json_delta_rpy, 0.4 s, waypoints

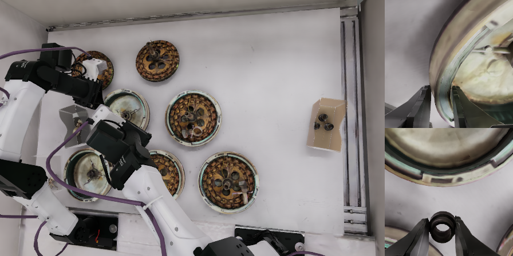R 321 93 96, 38 46 -80, 78 -63 0, 22. L 430 260 53, 0 -18 -98, -34 -93 17, 17. Camera 292 -197 698, 9 19 -98, 2 -98 -19

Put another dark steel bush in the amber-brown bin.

{"right": {"position": {"x": -38.0, "y": -46.6, "z": 45.8}, "rotation": {"roll": 7.5, "pitch": -7.0, "yaw": 2.3}, "grip": 0.00}, "left": {"position": {"x": -0.1, "y": -0.5, "z": 9.4}, "rotation": {"roll": -0.2, "pitch": 0.0, "yaw": 0.0}, "grip": 0.44}}
